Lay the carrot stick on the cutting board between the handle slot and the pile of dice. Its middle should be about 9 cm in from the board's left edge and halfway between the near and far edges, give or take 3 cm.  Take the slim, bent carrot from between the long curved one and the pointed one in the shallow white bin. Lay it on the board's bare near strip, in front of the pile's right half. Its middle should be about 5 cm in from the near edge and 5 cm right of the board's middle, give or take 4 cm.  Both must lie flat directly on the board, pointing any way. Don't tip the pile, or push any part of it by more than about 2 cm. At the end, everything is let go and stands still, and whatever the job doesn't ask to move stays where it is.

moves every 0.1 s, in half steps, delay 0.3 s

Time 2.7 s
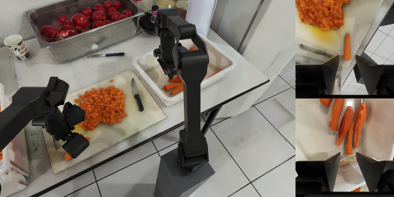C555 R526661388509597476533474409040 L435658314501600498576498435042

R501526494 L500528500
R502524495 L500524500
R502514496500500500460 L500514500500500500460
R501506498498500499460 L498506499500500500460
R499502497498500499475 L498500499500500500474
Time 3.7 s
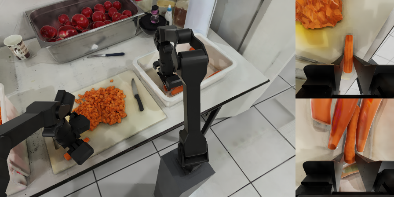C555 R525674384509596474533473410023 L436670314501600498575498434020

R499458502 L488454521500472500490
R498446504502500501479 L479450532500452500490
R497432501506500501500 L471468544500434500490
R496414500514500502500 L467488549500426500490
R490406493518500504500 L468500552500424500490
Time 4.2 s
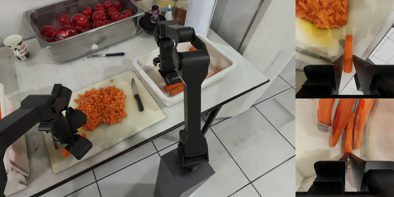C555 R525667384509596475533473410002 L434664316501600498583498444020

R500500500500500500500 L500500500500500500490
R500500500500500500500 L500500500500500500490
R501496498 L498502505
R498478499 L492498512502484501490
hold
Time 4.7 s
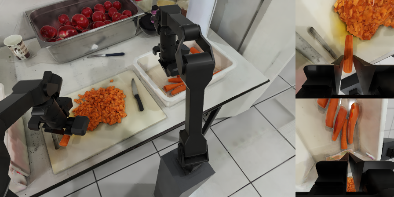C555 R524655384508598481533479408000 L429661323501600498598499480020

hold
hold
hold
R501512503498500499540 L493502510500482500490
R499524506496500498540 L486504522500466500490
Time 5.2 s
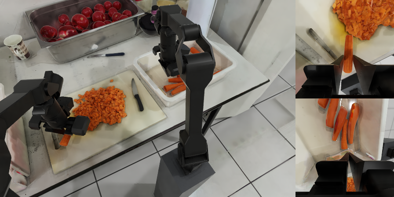C555 R524653384508598482533480408000 L429661324501600498599499485020

R501542507492500499532 L476506535500442500490
R503552508490500498510 L470510543501428498490
R505560504491502496500 L472524542501432498490
R503560499493502497500 L478538534500444500490
R503548497 L491540520500470500490
R502536496 L496532509500488500490
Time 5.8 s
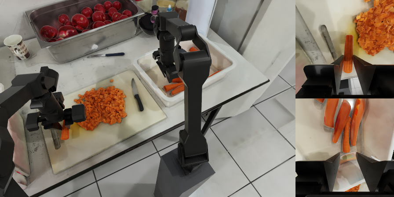C555 R525661385509597477533475409041 L424663331501600498596500527020

R502524496 L499518502500498500523
R502518495 L500508500500500500523
R502516495 L501504498500500500522
R502516496 L500500500
R501510498500500500460 L497474503
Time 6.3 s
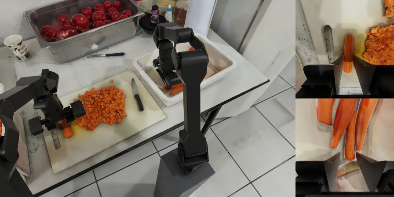C555 R525671384510596475532473409041 L422670335501600498589500545031

R502504501500500500460 L495446506
R500500500500500500475 L481422533
R500500500500500500478 L469416554
R500500500500500500478 L465438559
R500500500500500500478 L472464547
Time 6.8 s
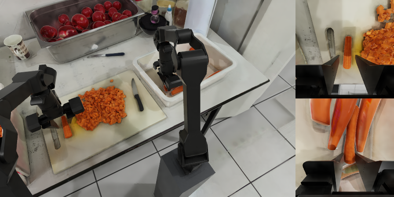C555 R526674384510596475532473409023 L421664337501600498589500546042

R500486500 L484486526
R499468502 L494494508
R498442504502498501490
R497424503504498502490
R496402500512500503490
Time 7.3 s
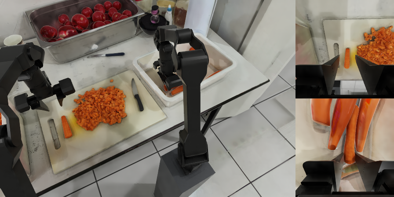C555 R526672384510596475532473409023 L415653347501600498589500546042

R493390497520500505490
R471404476518498504490
R453424457512496503490
R451460452
R461484461501498503490
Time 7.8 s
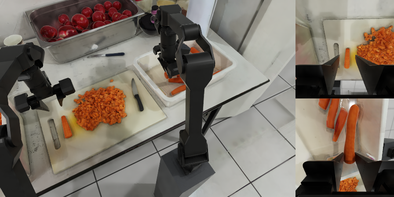C555 R524650384508598484533482407023 L415653347501600498589500546042

R480500476
R494500493
hold
hold
hold
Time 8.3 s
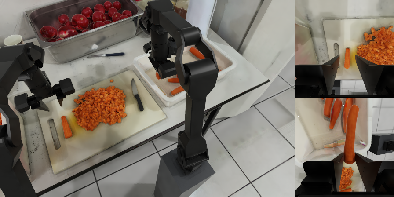C555 R515643375507599487535485408023 L415653347501600498589500546042

hold
R480500482498498499490
R460498462
R434500438496494500490
R418500424495494502490
R409500414495494502490
R410500412495494502490
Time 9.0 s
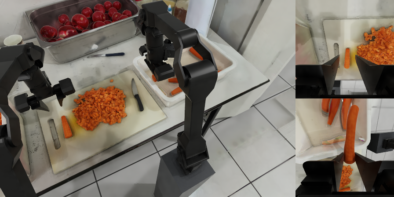C555 R510643371508599487537485408023 L415653347501600498589500546042

R408500411495494502490
R408500413495494502490
R414522418494494499490
R421546423493494497490
R448584446493496492490
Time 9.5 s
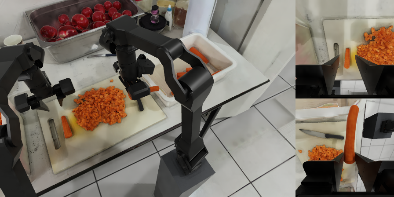C555 R487643349507598483542482411023 L415653347501600498589500546042

R470608469493498492490
R487602481494498493490
R488584482495500496490
R494554484
R496536489
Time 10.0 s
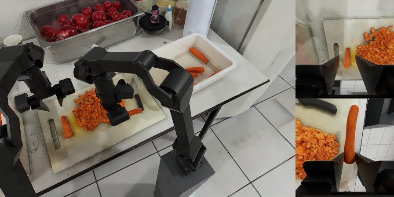C555 R474660335512597478545475414023 L415653347501600498589500546042

R498514495500500500518
R499506497500500500518
R501500498500500500517
hold
hold
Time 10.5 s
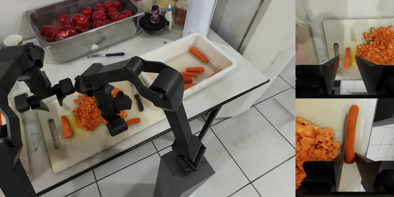C555 R472670333514596477545473415033 L415653347501600498589500546042

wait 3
R498476505
R495452511
R504422520
R514404524
R517416521
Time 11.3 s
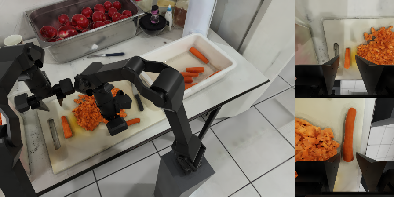C555 R472668333514596477544473414040 L415653347501600498589500546042

R520440513
R513472506
R504490502
hold
hold
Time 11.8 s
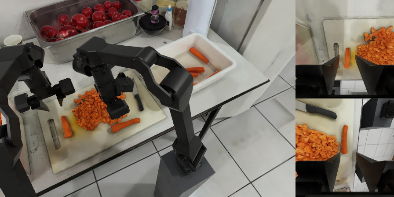C555 R475650337513596476544473414040 L415653347501600498589500546042

hold
hold
hold
hold
hold
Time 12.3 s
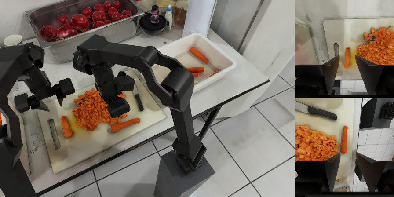C555 R475649337513596476544473415040 L415653347501600498589500546042

hold
hold
hold
hold
hold
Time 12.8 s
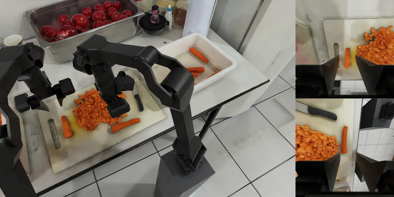C555 R475649337513596476544473415040 L415653347501600498589500546042

hold
hold
hold
hold
hold
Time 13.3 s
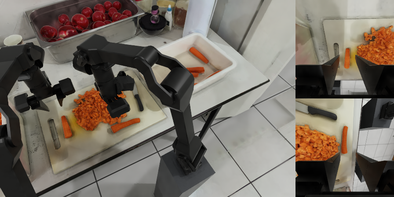C555 R475649337513596476544473415040 L415653347501600498589500546042

done
